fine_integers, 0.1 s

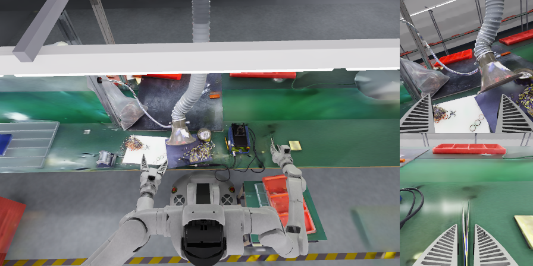R 543 -483 20, 83 -1 -56, -1 -100 -1, 28. L 368 263 229, 94 1 -34, -10 -95 -30, 119. Camera -120 -1 1306, 52 1 -86, 0 -100 -2
54281,-48304,2001,27748,-207,14707,2834,36844,26276,22886,-23950,3806,-16808,11890

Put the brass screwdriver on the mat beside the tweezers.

54049,-48199,2698,27743,-197,14710,2858,36844,26276,22886,-23950,3806,-16808,11892
